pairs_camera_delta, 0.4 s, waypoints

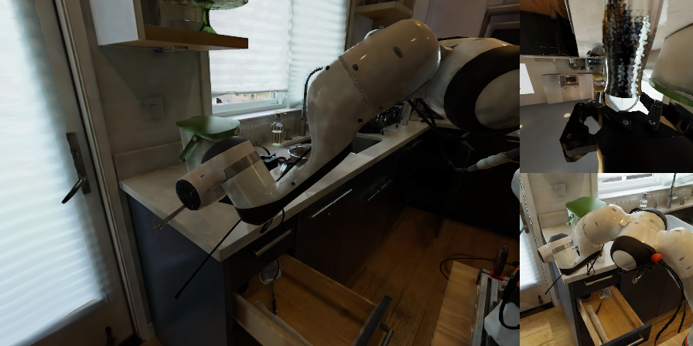R 2 -58 800, 42 -30 86, -91 -16 39, 84. Camera 419, 1 -93 -37

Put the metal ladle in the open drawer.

position x=-52 y=+45 z=-100 rotation rx=-22.3 ry=-8.5 rz=+5.2
